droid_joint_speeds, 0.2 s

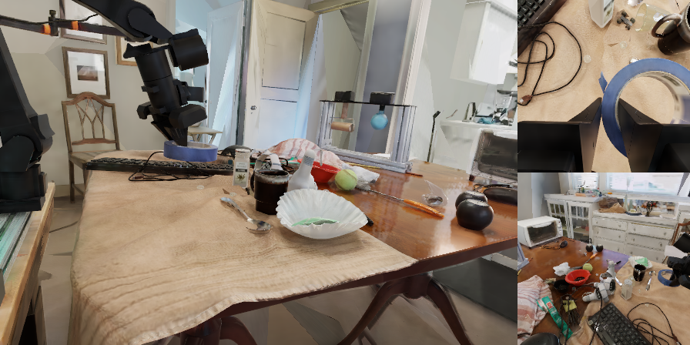R joints -7 75 54 -49 -9 -22, 284 -8 133, 35 12 -93, 28 -96 -1, 14. Camera 124 -673 241, 46 86 -23, 89 -46 8

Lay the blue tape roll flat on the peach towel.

[-0.06, -0.04, -0.70, 0.67, 0.08, 0.15, 1.00]
